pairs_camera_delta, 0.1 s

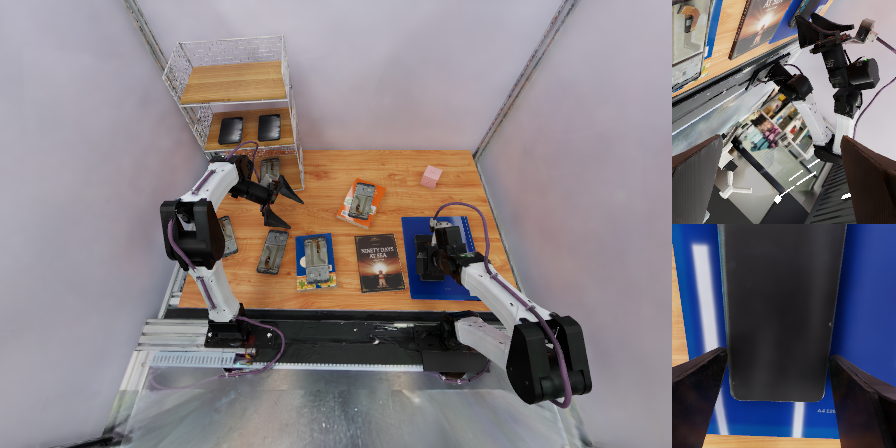R 318 141 876, 6 2 100, 100 -1 -6, 76. L -131 -33 807, 84 34 42, 50 -78 -37, 84. Camera 864, -1 -51 -86

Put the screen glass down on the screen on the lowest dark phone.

R: position x=+1 y=-12 z=-26 rotation rx=-1.2 ry=+0.5 rz=-0.3 grip=-15 | L: position x=-7 y=+6 z=-1 rotation rx=-4.4 ry=-1.8 rz=-5.0 grip=+1
